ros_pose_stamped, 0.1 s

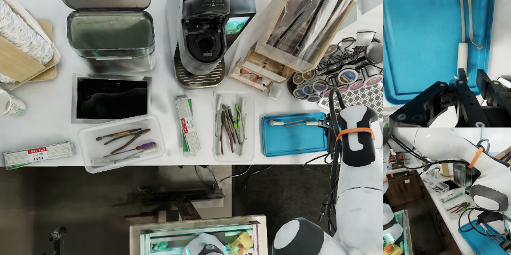R 509 -464 66, 21 -1 -98, 98 1 21, 21. Camera 447 205 891, 6 -16 -98, -2 -99 16
pose: {position: {x: 0.5091, y: -0.4640, z: 0.0660}, orientation: {x: 0.699, y: 0.707, z: 0.072, w: 0.076}}
gripper: {position: 0.0210}

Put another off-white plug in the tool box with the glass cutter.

pose: {position: {x: 0.5105, y: -0.4635, z: 0.0658}, orientation: {x: 0.698, y: 0.708, z: 0.075, w: 0.074}}
gripper: {position: 0.0214}
